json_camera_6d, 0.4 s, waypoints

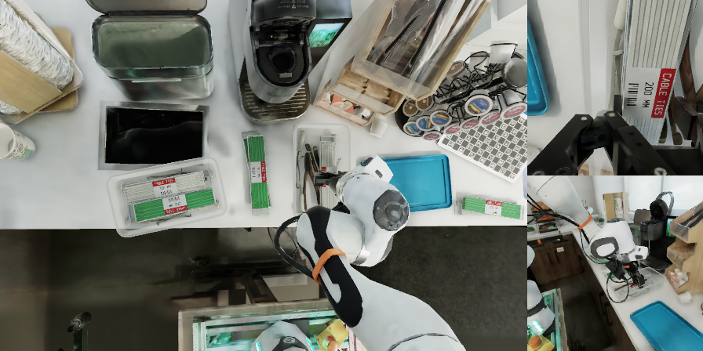R 188 -3 889, -11 -20 97, -99 -2 -11, 52. Camera 891, 16 -6 -98
{"arm": {"position": [0.188, -0.003, 0.889], "rotation": [-0.043, 0.979, 0.198, -0.994, -0.021, -0.112], "gripper": 0.052}}

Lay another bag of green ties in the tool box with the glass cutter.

{"arm": {"position": [0.226, -0.002, 0.839], "rotation": [-0.152, 0.976, 0.158, -0.985, -0.137, -0.104], "gripper": 0.062}}
